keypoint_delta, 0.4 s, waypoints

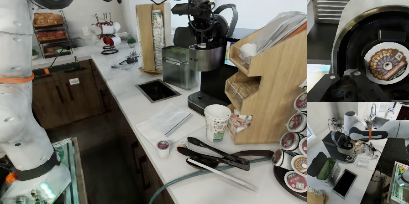R 200 178 778, 15 98 9, -54 0 84, 49. Camera 479, -4 49 87, 100 8 0

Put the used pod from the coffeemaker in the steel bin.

R496453497491501509502500492
